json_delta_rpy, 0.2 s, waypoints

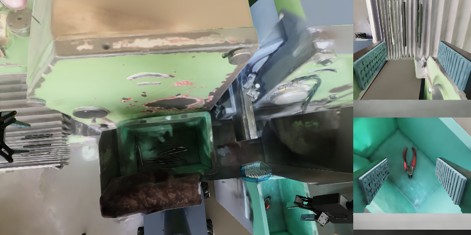R 183 -478 239, -28 30 -91, 71 70 1, 62. L 537 440 464, 0 0 -100, 100 0 0, 66. Camera 459 26 1037, 18 -6 -98, -8 -100 5

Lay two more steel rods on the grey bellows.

{"done": true}
